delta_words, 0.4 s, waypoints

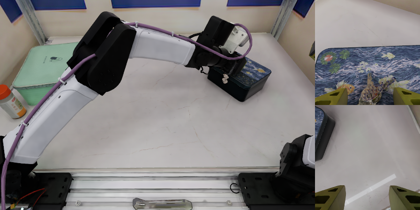R 397 262 371, 17 94 29, 86 0 -51, 39. L 260 384 553, 73 46 50, 56 0 -83, 40. Camera 477, -2 74 67, 100 3 0

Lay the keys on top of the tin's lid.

R right 0 open 1 L left 6 up 35 near 5 tipaway 0 close 1
